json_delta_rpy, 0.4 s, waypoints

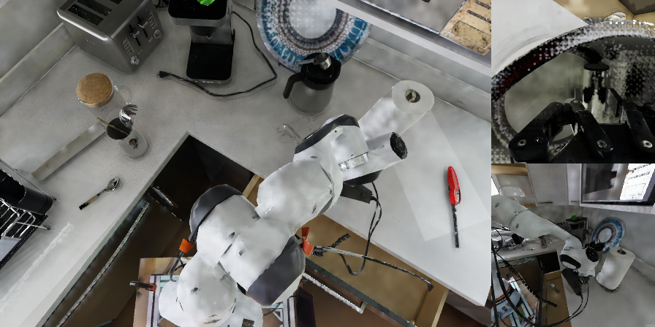R 391 -325 26, 5 40 -91, 12 91 41, 40. Camera 85 -85 1015, 34 0 -94, -1 -100 0

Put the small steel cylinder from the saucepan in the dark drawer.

{"arm": {"grip": 0.00}}
